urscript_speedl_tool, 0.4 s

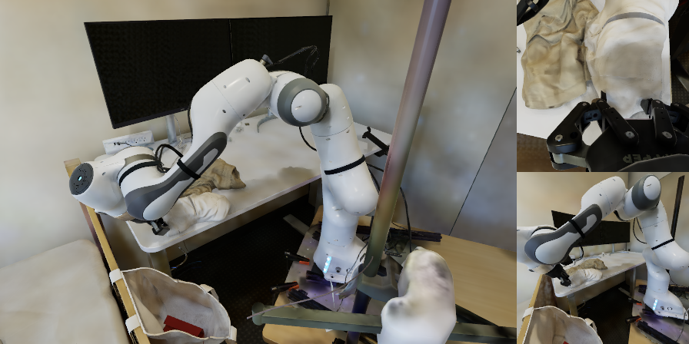R -294 586 690, 22 80 56, 61 34 -72, 54. Camera 609, 0 51 86, 100 0 0

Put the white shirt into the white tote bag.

speedl(in_tool([0.030, -0.018, -0.045, 0.00, -0.29, 0.01]), a=5)
rq_move(214)
